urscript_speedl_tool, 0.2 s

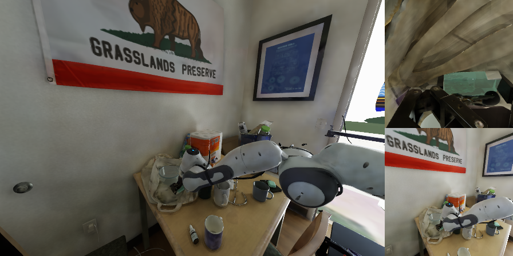R -73 579 676, -23 94 26, -75 0 -66, 75. Camera 591, 0 22 98, 100 -2 0

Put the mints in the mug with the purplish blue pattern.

speedl(in_tool([0.030, 0.025, -0.063, 0.00, 0.00, 0.00]), a=5)
rq_move(154)
